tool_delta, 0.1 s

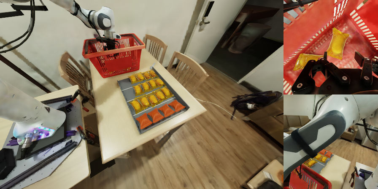R -287 443 766, -14 96 -23, -93 -5 36, 75. Camera 575, 0 80 61, 100 1 0

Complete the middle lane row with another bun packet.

R462492555492515531501
